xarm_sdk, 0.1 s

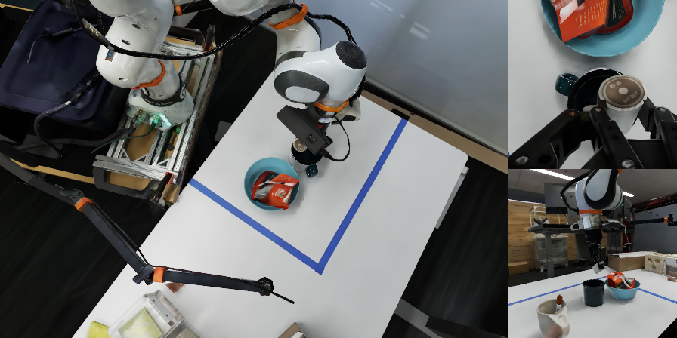R 441 -66 172, -9 -15 -98, -81 59 -2, 35. Camera 376 -425 997, -7 29 -96, 97 23 0
arm.set_servo_cartesian([441.0, -66.0, 172.4, -179.1, -10.0, -126.1])
arm.set_gripper_position(338)

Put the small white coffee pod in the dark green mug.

arm.set_servo_cartesian([460.0, -58.6, 153.5, -180.1, -8.0, -125.5])
arm.set_gripper_position(1)
